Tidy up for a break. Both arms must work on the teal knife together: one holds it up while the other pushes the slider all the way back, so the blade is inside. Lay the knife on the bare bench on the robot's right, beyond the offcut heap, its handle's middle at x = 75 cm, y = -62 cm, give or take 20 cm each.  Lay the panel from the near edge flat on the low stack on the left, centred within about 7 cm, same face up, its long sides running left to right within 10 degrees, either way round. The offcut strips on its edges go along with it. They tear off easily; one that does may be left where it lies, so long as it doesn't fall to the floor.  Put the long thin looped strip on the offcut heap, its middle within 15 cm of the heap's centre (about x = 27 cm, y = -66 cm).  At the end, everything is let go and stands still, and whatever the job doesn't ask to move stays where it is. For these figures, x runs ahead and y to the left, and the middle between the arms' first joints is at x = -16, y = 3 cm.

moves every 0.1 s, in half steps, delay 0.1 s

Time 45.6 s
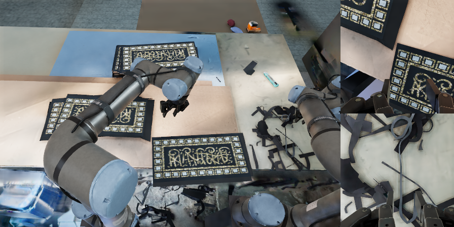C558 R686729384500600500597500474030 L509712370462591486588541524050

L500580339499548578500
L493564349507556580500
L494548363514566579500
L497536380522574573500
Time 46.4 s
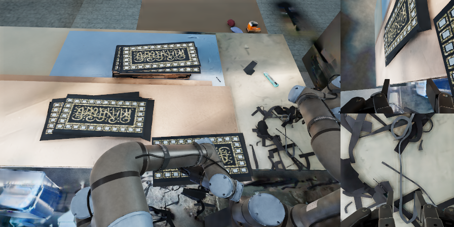C558 R686729384500600500597500474030 L512728323423523559524597493050

L545522419522580533500
L544524426516572526500
L537522434513560520500
L529520447508544515500
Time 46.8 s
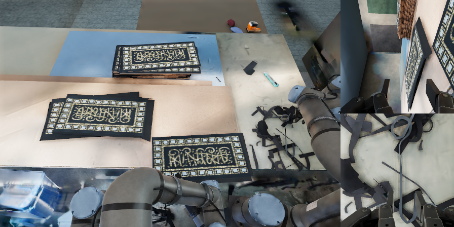C558 R686729384500600500597500474030 L519732310456503590504600498050

L517514466504526509500
L507508486503512504500
hold
hold
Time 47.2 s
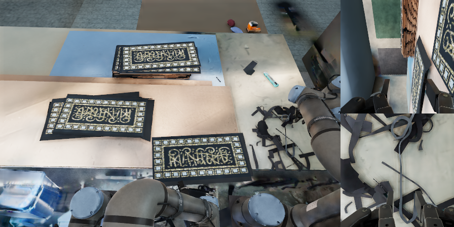C558 R686729384500600500597500474030 L522734306467500594501600500050

hold
hold
L507518499
L524564501
L540622500
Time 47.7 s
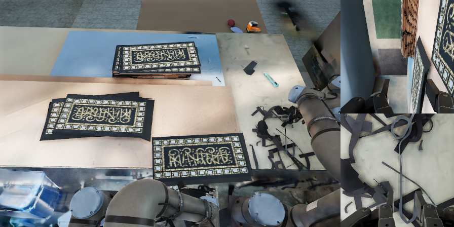C558 R686729384500600500597500474030 L523737305467500594500600500050

L544660502
L535660502
L521618502
L508558502
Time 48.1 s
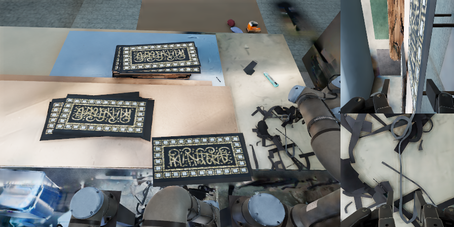C558 R686729384500600500597500474030 L529765306467500594500600500050

L502514501
hold
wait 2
L493498532
L473498589
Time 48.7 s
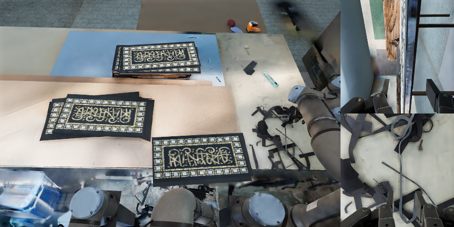C558 R686729384500600500597500474030 L529767306467500594500600500050

L463498611
L473498572
L492500521
hold
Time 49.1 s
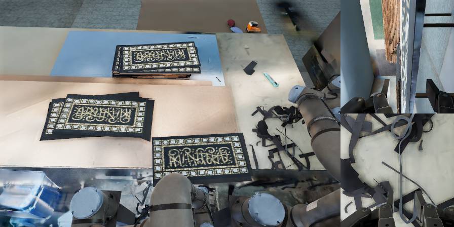C558 R686729384500600500597500474030 L525766320467500594500600500050

hold
hold
L500500500500500500460
L500500500500500500460
L500500500500500500460
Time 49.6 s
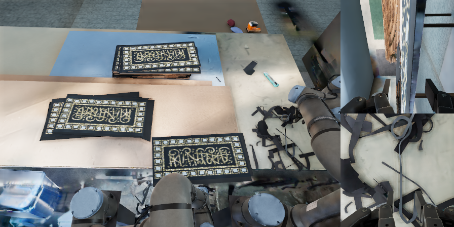C558 R686729384500600500597500474030 L525766320467500594500600500032

L500500500500500500468
L500500500500500500484
L500500500500500500493
L500500500500500500495
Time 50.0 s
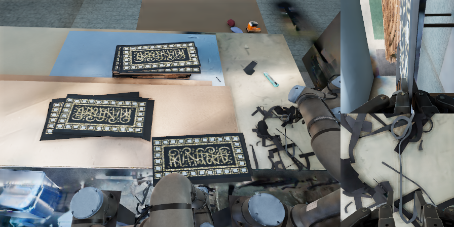C558 R686729384500600500597500474030 L525766320467500594500600500005

L500500500500500500495
L500500500500500500495
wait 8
L501474498
L501450498
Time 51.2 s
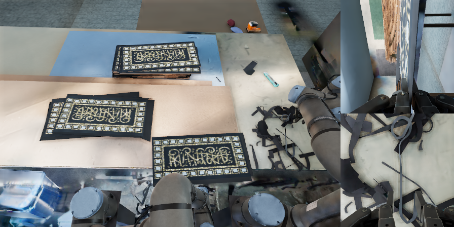C558 R686729384500600500597500474030 L525766320467500594500600500006

L495424502
L487418507
L471406517498498499495
L462400523498496499495
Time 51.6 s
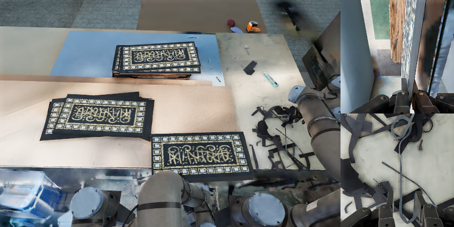C558 R686729384500600500597500474030 L523751321467500594500600500006

L453396528
L453396528500494500495
L450398529
L453400528500494500495
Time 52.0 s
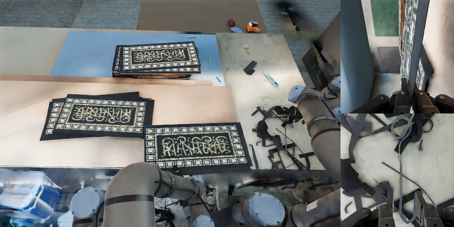C558 R686729384500600500597500474030 L513730327463501593500600499006

L459416524
L468430520
L481462511
L493482505
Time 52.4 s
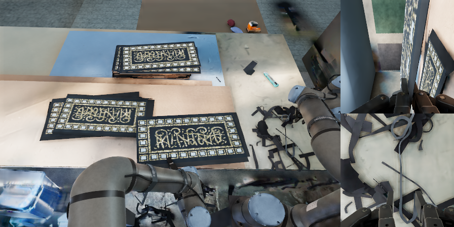C558 R686729384500600500597500474030 L508719330462501593500600499006

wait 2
L499498506
L496496521
L493492541
L488486565
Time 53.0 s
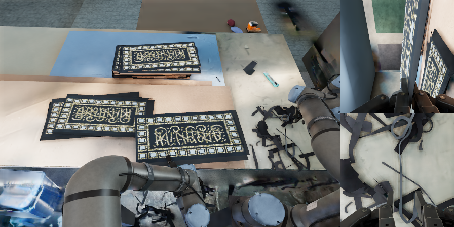C558 R686729384500600500597500474030 L507718335463501593500600499006

L481480587
L472478605
L462476617499498502495
L448474626
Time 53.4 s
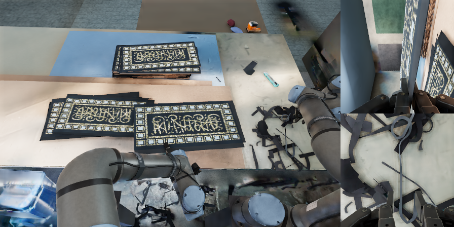C558 R686729384500600500597500474030 L503715351462501593500600499006

L434474632
L418474633499500502495
L405474632
L392474623496502503495
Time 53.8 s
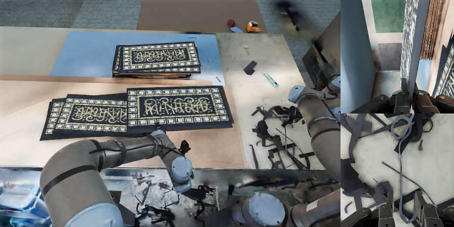C558 R686729384500600500597500474030 L489710375462501592498600499006

L381478613
L371482601
L365484587498500499495
L361486572
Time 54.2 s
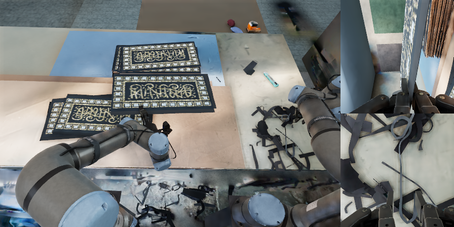C558 R686729384500600500597500474030 L466707394463502593498600497006

L361488554
L365492538498500499495
L369494522
L377498510496500498495
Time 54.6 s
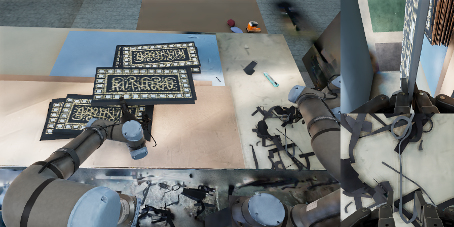C558 R686729384500600500597500474030 L441705402463504593499600495006

L386500499
L398502489497500496495
L408504483
L419506478
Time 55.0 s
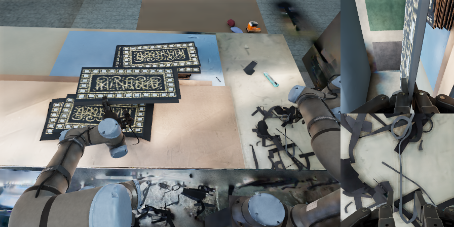C558 R686729384500600500597500474030 L420706401463506593501600494006

L431506477501500498495
L443506476
L453506479
L462506481499500497495
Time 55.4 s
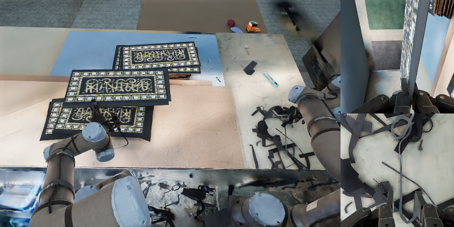C558 R686729384500600500597500474030 L410707397463506593502600494006

L472504484
L479502488
L488502492
L495502497
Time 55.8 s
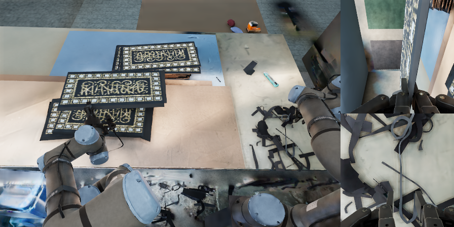C558 R686729384500600500597500474030 L407707395463507593503600494006

hold
hold
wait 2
L495508502
L479528505495502502495
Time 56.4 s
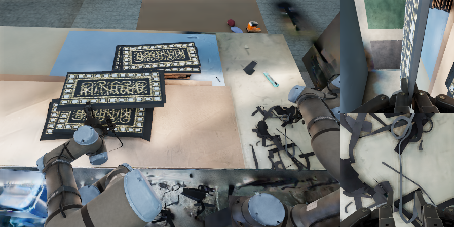C558 R686729384500600500597500474030 L406708395463507593502600494006

L459556511488504501495
L437584511484506501495
L423602506483508498495
L416612494486510497495
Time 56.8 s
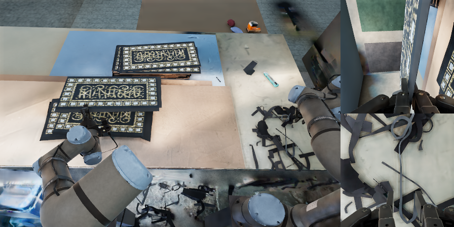C558 R686729384500600500597500474030 L397721396466514593502599486006

L419612482488510496495
L427606468492510494495
L436590462496510494495
L448572456504508493495
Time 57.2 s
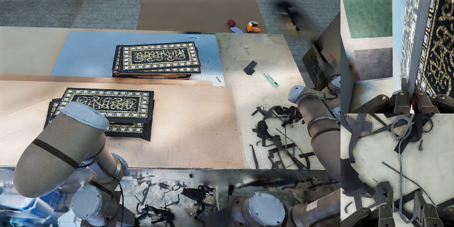C558 R686729384500600500597500474030 L383740392473521594504598480006

L462552459507506495495
L475536465506504496495
L487520478
L494508490
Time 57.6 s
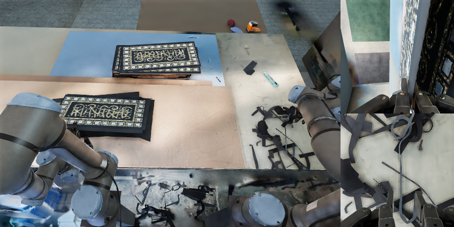C558 R686729384500600500597500474030 L377748385476518596505598483006

hold
hold
hold
hold
L500504500495500497535
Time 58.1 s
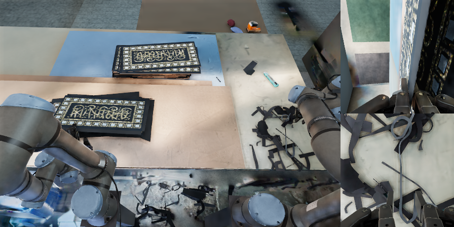C558 R686729384500600500597500474030 L377748385476518596505598483006

L500506500489500495535
L498510499479502494534
L499512497471502495521
L499514497467502495508
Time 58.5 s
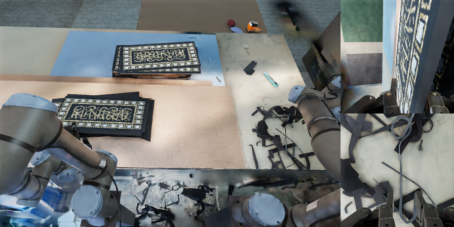C558 R686729384500600500597500474030 L377750385478529593509596472040

L499514497467500495500
L499514497467500495500
L499514497465500494500
L498508486478500496500
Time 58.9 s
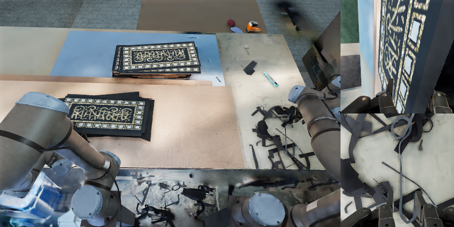C558 R686729384500600500597500474030 L377752384480549585512587452040

L496502476492500498500
L499500470
L501500471
L502502470
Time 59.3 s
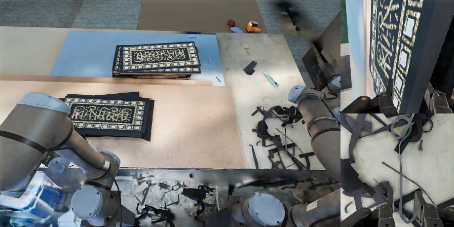C558 R686729384500600500597500474030 L376753380480552583513585449040

L499500470
L500496473
L500492473
L501492471
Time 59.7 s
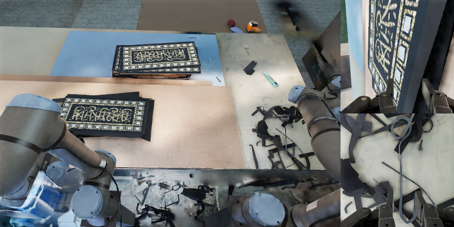C558 R686729384500600500597500474030 L376752375480552583513585449040

L499458475
L500422478
L497390479
L498388477
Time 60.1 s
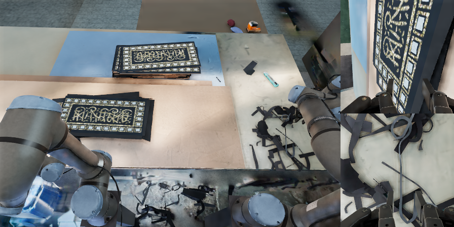C558 R686729384500600500597500474030 L376740370480553583513585449040

L497404479
L499420484
L498456490
L499480497
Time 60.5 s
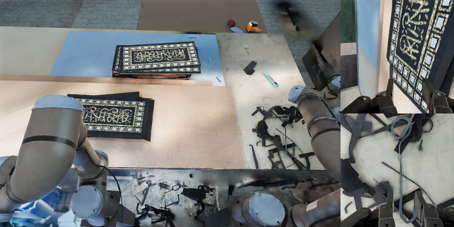C558 R686729384500600500597500474030 L376725367480553583513585449040

hold
hold
hold
hold
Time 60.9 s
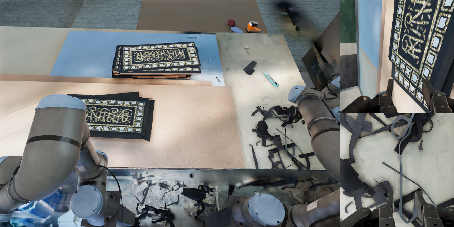C558 R686729384500600500597500474030 L376725367480552583513585449040

hold
hold
hold
hold
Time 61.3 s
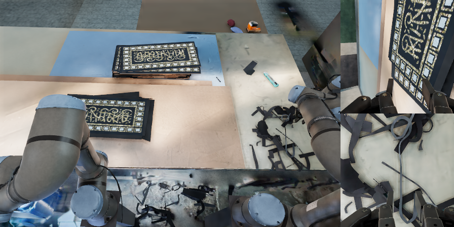C558 R686729384500600500597500474030 L376725367480552583513585449040

hold
hold
hold
hold
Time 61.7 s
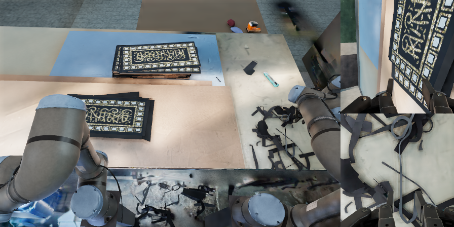C558 R686729384500600500597500474030 L376725367480552583513585449040

hold
hold
hold
hold
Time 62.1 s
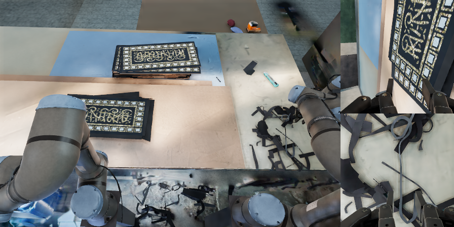C558 R686729384500600500597500474030 L376725367480552583513585449040

done
